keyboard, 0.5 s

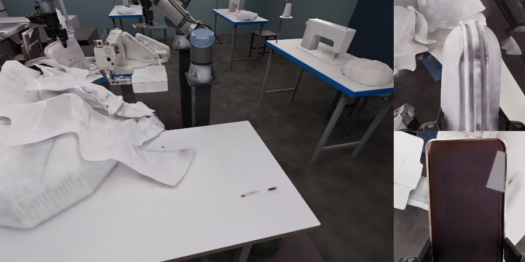R -344 323 1654, 0 100 0, -49 0 87, 81. L -775 350 1227, -1 100 2, -93 -2 38, 58. Camera 616, 0 62 78, 100 0 0

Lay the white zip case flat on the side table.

R> x40 L> d24 r143 s38 i9 e18 j8 x41
